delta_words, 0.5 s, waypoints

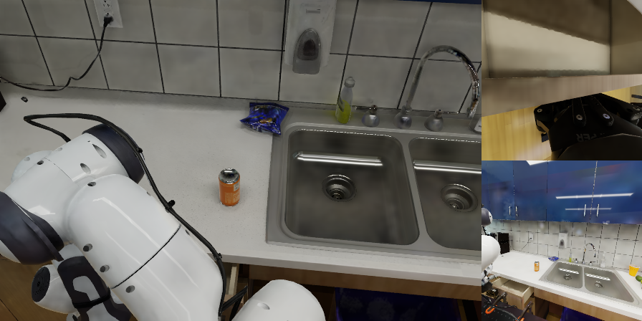R -241 1112 516, 47 85 23, 88 -46 -10, 0. Camera 1177, 0 72 69, 100 0 0

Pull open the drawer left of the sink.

R right 4 near 21 tipnear 2 tipright 1
